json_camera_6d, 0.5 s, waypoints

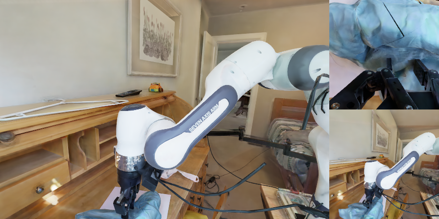R -117 325 514, -9 97 23, -25 20 -95, 34. Camera 550, 3 -98 -21
{"arm": {"position": [-0.117, 0.325, 0.514], "rotation": [0.965, 0.137, -0.224, -0.248, 0.199, -0.948], "gripper": 0.034}}

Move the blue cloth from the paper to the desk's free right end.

{"arm": {"position": [-0.115, 0.320, 0.513], "rotation": [0.965, 0.134, -0.225, -0.248, 0.200, -0.948], "gripper": 0.000}}
